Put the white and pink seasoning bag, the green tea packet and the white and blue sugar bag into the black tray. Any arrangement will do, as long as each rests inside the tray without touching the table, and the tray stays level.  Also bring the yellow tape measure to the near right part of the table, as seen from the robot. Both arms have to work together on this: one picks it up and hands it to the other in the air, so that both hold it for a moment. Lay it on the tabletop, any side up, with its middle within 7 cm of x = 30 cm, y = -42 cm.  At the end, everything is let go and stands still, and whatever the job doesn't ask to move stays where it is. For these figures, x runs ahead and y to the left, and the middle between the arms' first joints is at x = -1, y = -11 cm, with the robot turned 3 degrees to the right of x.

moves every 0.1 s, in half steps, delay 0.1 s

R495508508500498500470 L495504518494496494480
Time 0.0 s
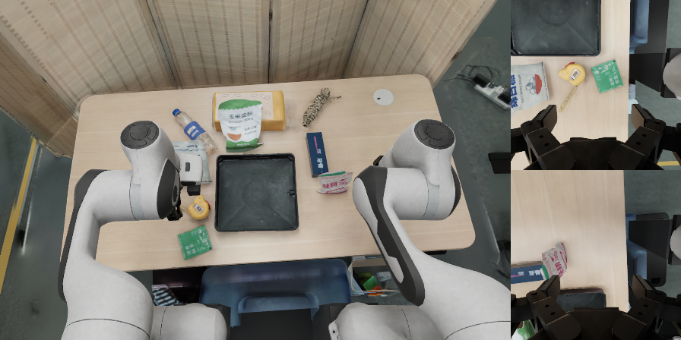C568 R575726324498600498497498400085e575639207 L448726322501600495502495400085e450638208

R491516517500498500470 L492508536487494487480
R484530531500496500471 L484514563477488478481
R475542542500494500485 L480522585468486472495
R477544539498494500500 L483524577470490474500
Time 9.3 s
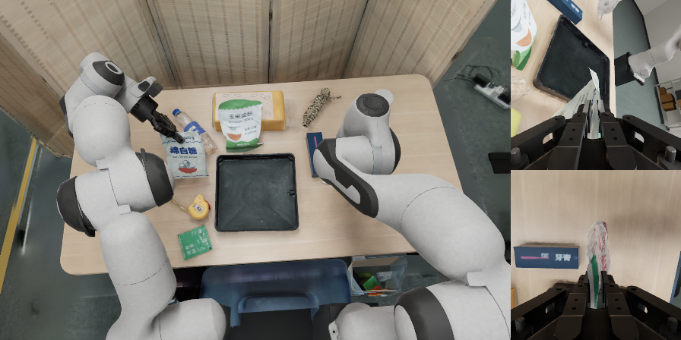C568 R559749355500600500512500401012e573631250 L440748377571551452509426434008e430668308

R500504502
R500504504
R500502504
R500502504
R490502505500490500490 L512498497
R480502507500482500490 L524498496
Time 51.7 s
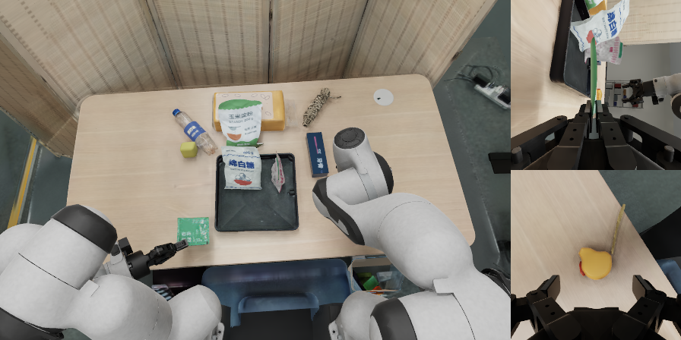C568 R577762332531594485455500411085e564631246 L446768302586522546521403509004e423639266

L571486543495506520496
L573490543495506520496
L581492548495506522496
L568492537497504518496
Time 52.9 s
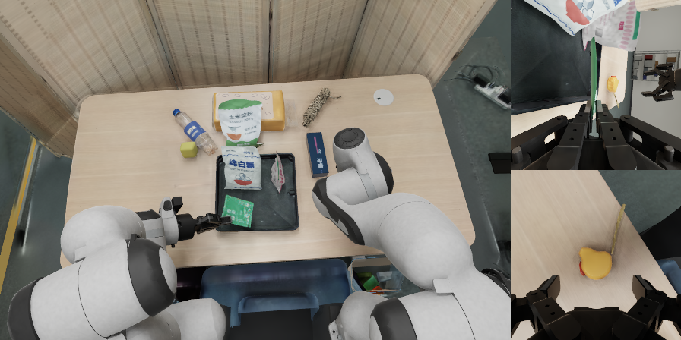C568 R577762332531594485455500411085e564631246 L478767319587543523542410509004e444632257

L559498542497506518496
L561504542497506518496
L561506542497504518496
L560524538497504516496
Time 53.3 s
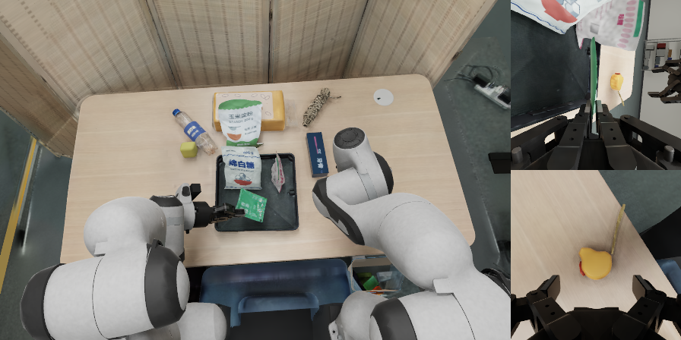C568 R577762332531594485455500411085e564631246 L488767325585550515549413508004e448632258

L556544534497502514496
L541568523497498510496
L529590516496496506496
L513596511498496504496
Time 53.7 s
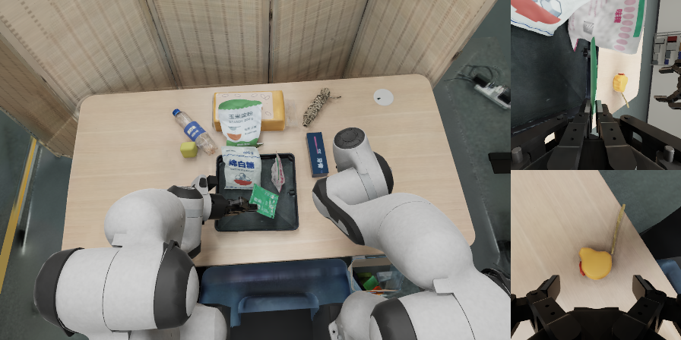C568 R577762332531594485455500411085e564631246 L497769328583554512554416507004e451633262

L503594510
L497578510
L495562510504496504496
L493542512504496506496
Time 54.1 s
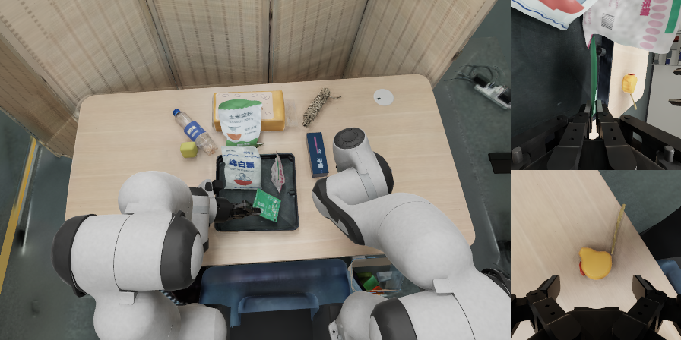C568 R577762332531594485455500411085e564631246 L499780328583554510554416509004e451637274

L493528512504496506496
L491518509506496506496
L493514508506496504496
L492514505506496504534
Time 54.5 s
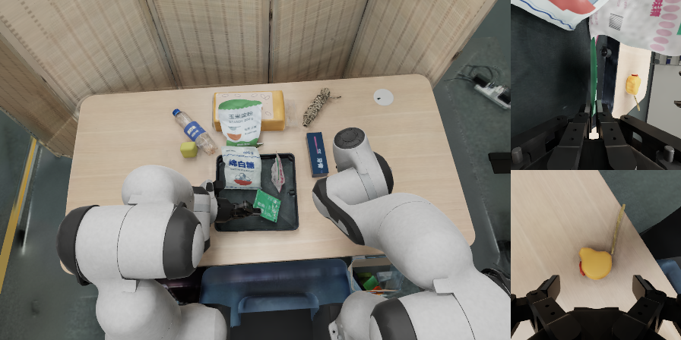C568 R577762332531594485455500411085e564631246 L499782329583555510554416509004e451639278

L492514505504496504534
L492514501504496504534
L494512500502498504523
L480500495500500502511
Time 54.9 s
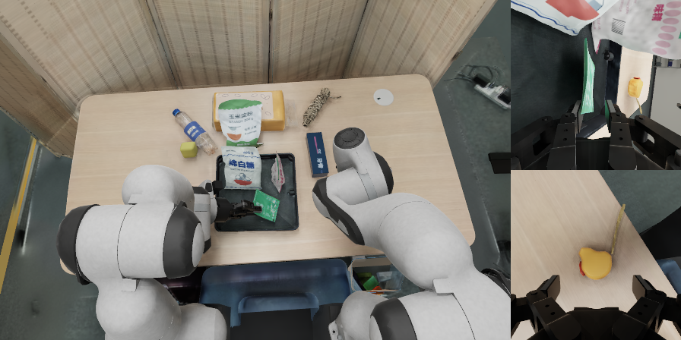C568 R577762332531594485455500411085e564631246 L498783330582555512555417509027e451639278

L464486494
L450466493
L439450490
L433412487
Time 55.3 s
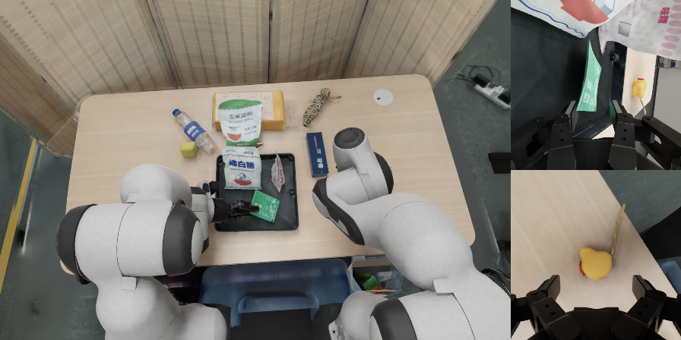C568 R577762332531594485455500411085e564631246 L494784330581557513557418508038e450639277

L433374483
L433346479
L452368475
L452366469
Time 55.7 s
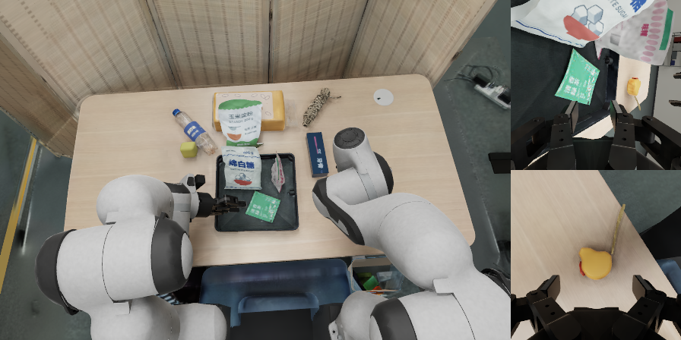C568 R577762332531594485455500411085e564631246 L484773332581557512556418508038e447635268

L472406464
L482436465
L492460467
L496476468494500498500
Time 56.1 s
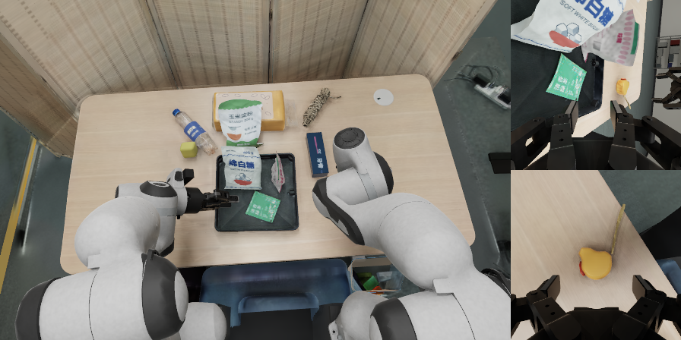C568 R577762332531594485455500411085e564631246 L480762332581556514556417507038e448631253

L498480472494500498500
L496480474494500498500
L495478480
L495480488
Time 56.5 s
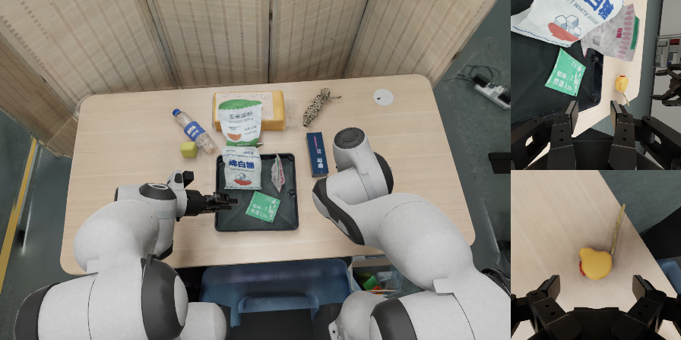C568 R577762332531594485455500411085e564631246 L480761329582556513555417508038e448631251

L498484494
L500492498
hold
hold
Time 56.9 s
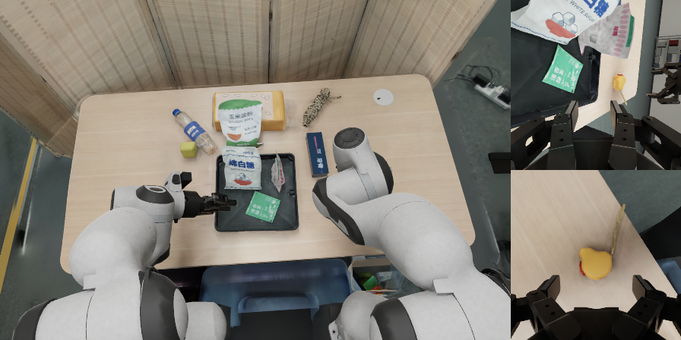C568 R577762332531594485455500411085e564631246 L479758327582556514555417509038e448631247

L500506502
L500506504
L500506504
L500506504
L500506504
L500506504
L500506504
L500506504
L500506504
L500506504
L500504504
L500504504
L500502504
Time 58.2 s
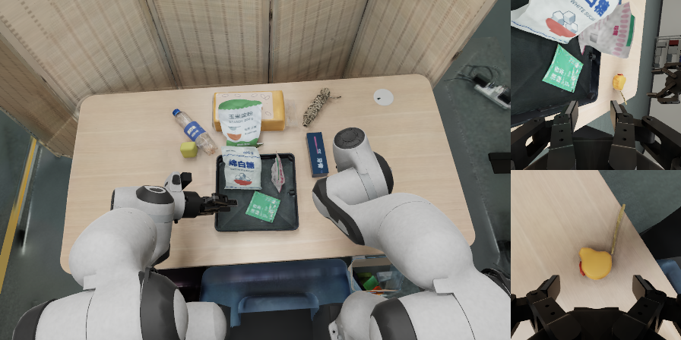C568 R577762332531594485455500411085e564631246 L479759327582556513555417509038e448631247

hold
hold
hold
hold
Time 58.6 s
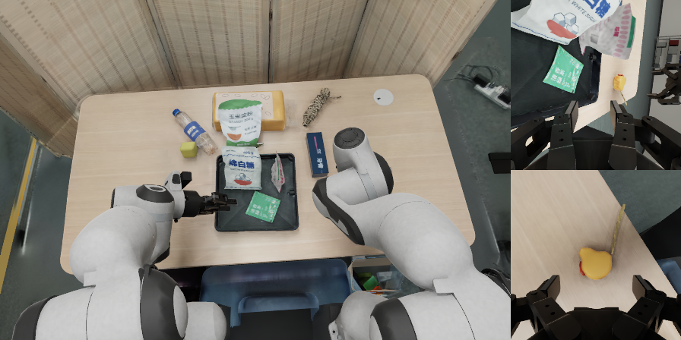C568 R577762332531594485455500410085e564631246 L479759328582556513555417509038e448631248

hold
hold
hold
hold
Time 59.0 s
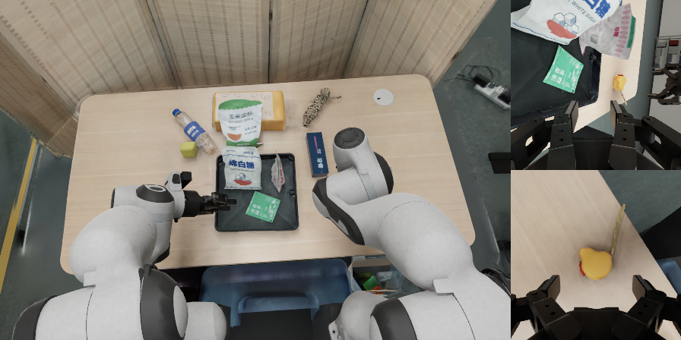C568 R577762332531594485455500410085e564631246 L479759328582556513555417509038e448631248

done
